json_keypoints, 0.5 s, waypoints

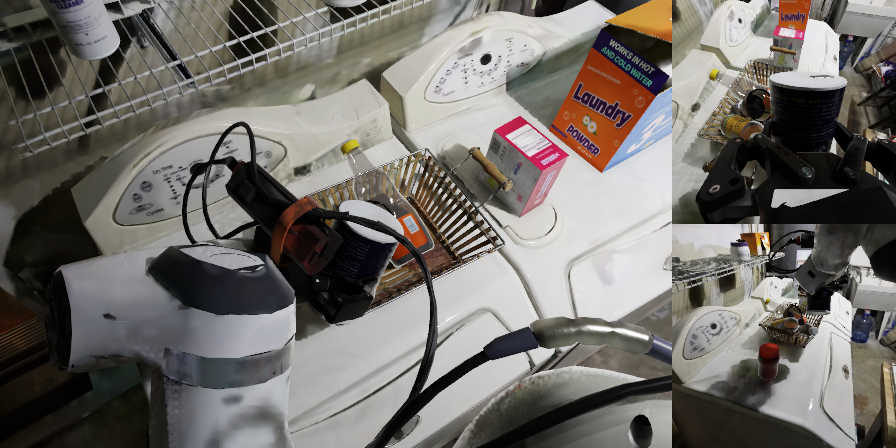R 465 60 261, 25 -74 -63, -93 -36 5, 81. Camera 197 179 773, 53 -20 -83, -36 -93 0
{"arm": {"points": [435.0, 148.9, 336.6, 511.9, 78.6, 258.6, 417.8, 42.2, 264.0]}}

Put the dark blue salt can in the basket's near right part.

{"arm": {"points": [520.1, -18.8, 356.9, 534.8, -33.3, 234.8, 476.5, -49.8, 245.2]}}
